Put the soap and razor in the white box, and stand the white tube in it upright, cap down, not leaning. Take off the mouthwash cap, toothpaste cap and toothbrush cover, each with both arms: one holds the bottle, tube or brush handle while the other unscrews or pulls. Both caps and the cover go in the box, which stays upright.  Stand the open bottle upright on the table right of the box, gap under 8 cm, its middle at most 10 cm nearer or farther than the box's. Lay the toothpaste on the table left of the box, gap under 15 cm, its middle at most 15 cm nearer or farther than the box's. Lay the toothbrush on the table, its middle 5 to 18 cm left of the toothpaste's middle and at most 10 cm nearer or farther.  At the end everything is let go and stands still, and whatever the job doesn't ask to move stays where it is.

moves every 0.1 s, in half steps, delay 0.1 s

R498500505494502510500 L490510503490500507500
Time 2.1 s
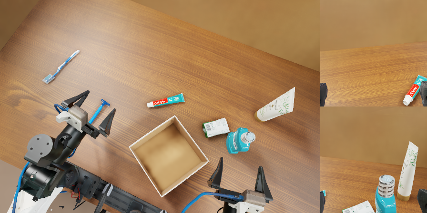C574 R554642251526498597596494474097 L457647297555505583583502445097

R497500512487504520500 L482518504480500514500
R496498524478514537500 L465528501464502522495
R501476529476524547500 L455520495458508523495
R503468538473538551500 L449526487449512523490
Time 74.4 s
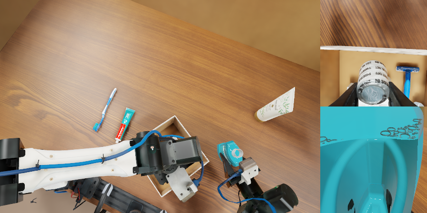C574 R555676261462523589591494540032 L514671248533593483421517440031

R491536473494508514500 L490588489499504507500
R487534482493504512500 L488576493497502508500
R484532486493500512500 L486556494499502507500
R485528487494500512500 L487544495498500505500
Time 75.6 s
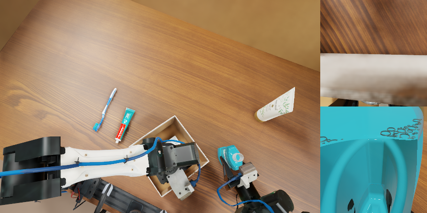C574 R557682259465522591593495537032 L515686247531593482420516443031

R488512490495500507500 L496504497
R492510493494502505500
R495510494494502505500
R498510496495502503500
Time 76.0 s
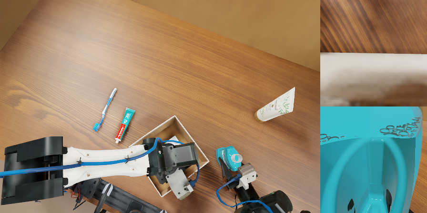C574 R555682258464522591593497538032 L514687247530594482420515443031

R501508497
R501508497
R502508499
R502506499
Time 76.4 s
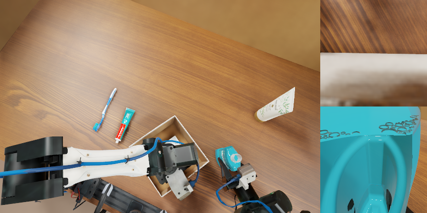C574 R555682258463521590592498538032 L514687247530594482420515443030

R502506499
R504506498497504499538 L500500500500500500514
R504506498497504499538 L499500498500500500514
R509502505498504496520 L506468504500500496508
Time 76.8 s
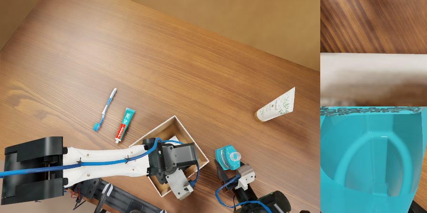C574 R554683257463522590592501538059 L514687247530594482419515443039

R512500507500504496500 L516436510500498491500
R525492506503504492500 L511392517501498488500
R537484507506502488500 L517350525502496481500
R541482498508500485500 L498334537500496478500
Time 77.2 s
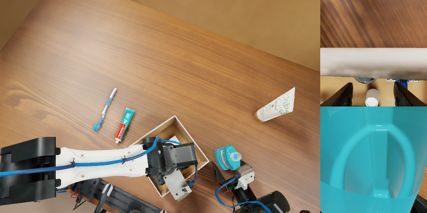C574 R554684257464525590593505536069 L511682246525595481419510443044

R540476492512498479500 L476340552499496476500
R532474482514496478500 L431382560498498481500
R529466482518494473500 L403414561497500484500
R529462482522494472500 L387442561497502484500
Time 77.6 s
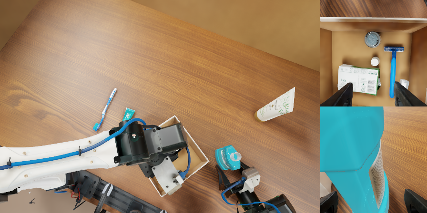C574 R558685253465528589594511533069 L502662254531593481422514439044

R531458481523494469500 L379462557499506485500
R531460481523494469500 L395472553503508483500
R534460483524494466500 L408476549506508481500
R549448478515500457500 L425482538509508482500
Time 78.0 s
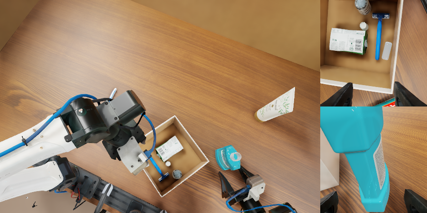C574 R559683247465528589594513533069 L482656264536591480426515435044

R565438473506508448500 L436486529510508484500
R579434475496522442500 L457488521509510487500
R582440480485532447500 L475490517509512491500
R585422505485536465495 L488492508505510493500
